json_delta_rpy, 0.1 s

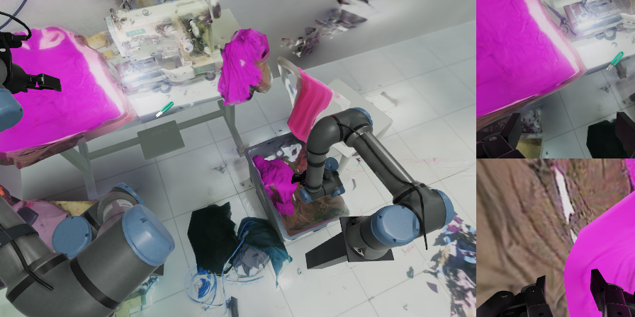R 418 -369 -508, 3 41 -91, 8 91 41, 43. L 371 526 424, 48 0 -88, 0 -100 0, 88. Camera -173 7 1049, 44 -2 -90, -4 -100 1

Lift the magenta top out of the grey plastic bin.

{"right": {"position": {"x": 0.3, "y": 0.8, "z": -1.4}}}
